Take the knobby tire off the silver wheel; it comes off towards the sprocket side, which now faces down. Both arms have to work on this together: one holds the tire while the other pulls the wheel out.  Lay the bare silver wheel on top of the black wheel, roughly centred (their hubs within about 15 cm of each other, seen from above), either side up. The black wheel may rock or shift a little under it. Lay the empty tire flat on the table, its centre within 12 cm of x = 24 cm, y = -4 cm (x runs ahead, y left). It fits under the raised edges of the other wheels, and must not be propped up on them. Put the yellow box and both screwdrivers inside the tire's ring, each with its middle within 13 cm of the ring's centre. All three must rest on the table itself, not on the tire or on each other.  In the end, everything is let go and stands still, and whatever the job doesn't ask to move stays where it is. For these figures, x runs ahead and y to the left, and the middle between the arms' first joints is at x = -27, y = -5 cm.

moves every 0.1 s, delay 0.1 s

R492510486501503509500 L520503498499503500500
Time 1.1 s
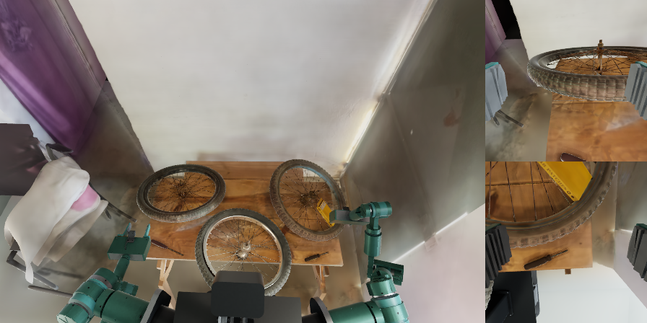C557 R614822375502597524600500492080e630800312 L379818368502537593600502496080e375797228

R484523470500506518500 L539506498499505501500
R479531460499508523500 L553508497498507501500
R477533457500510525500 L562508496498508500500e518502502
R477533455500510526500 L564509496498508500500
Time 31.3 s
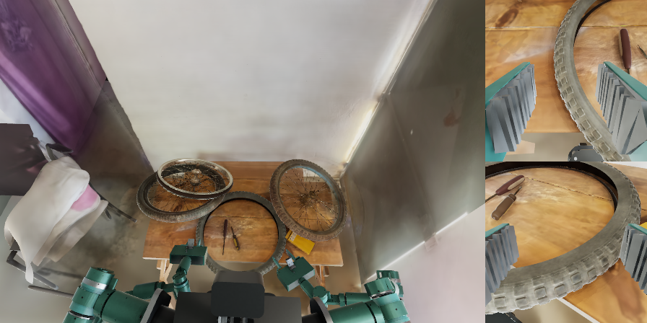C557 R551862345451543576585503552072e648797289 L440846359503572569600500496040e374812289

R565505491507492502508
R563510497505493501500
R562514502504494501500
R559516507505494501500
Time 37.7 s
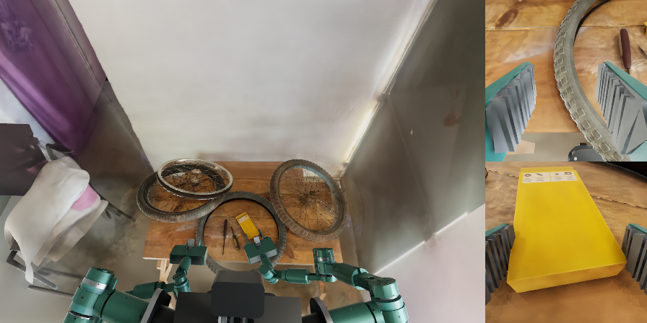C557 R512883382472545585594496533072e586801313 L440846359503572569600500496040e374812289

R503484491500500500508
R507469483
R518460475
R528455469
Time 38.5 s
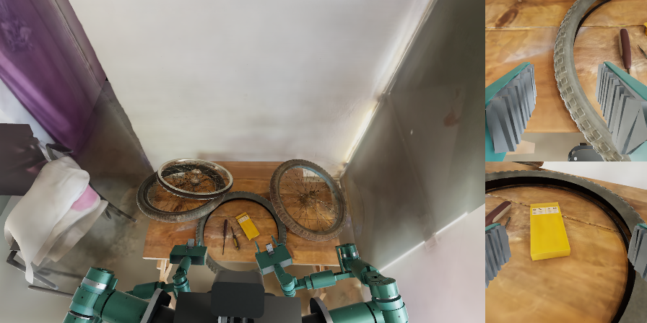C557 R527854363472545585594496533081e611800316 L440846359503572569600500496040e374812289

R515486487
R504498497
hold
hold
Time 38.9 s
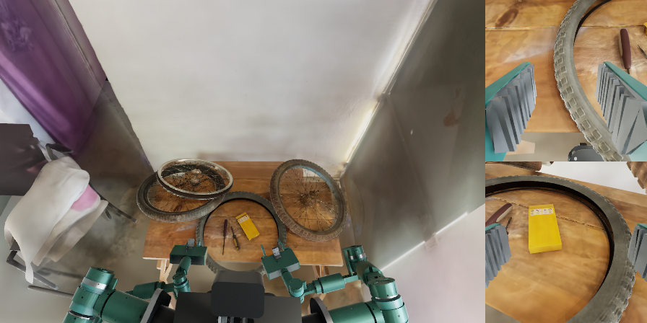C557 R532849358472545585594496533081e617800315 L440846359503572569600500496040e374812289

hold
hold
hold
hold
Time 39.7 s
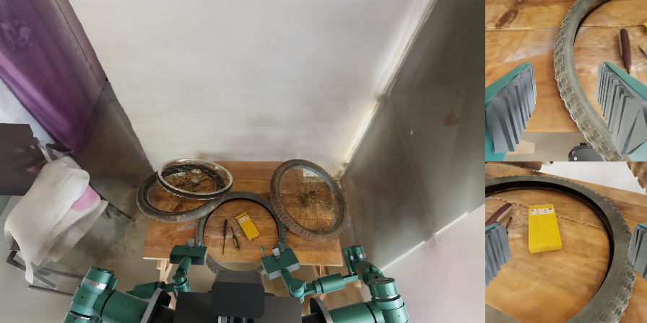C557 R532849357472545585594496533081e617800315 L440846359503572569600500496040e374812289

hold
hold
hold
hold
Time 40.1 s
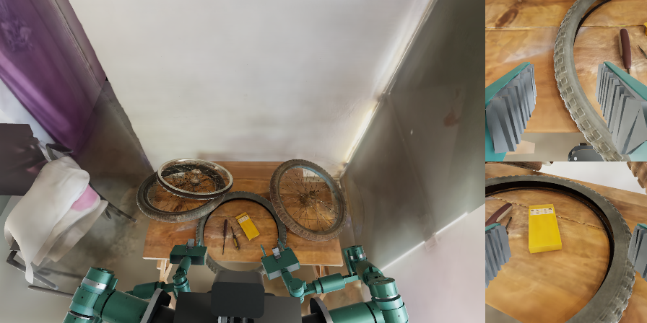C557 R532849357472545585594496533081e617800315 L440846359503572569600500496040e374812289

done
